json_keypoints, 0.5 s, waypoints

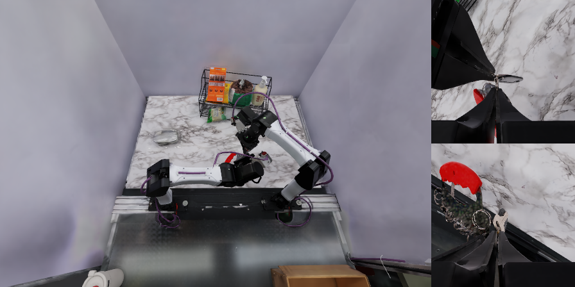R 216 -96 199, 7 25 -97, 55 -82 -17, 3. L 182 -92 197, 79 -43 -44, -61 -60 -51, 1. Camera -162 59 956, 49 -1 -87, -1 -100 1
{"right": {"points": [207.1, -126.0, 314.9, 209.6, -86.9, 200.9, 222.4, -105.9, 197.0]}, "left": {"points": [87.1, -40.8, 249.8, 175.0, -98.7, 191.2, 188.2, -85.8, 202.1]}}

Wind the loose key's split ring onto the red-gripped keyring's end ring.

{"right": {"points": [207.3, -125.6, 312.9, 209.4, -87.5, 198.7, 220.6, -103.7, 195.2]}, "left": {"points": [87.1, -40.9, 249.8, 175.5, -98.3, 191.5, 187.8, -86.3, 201.8]}}
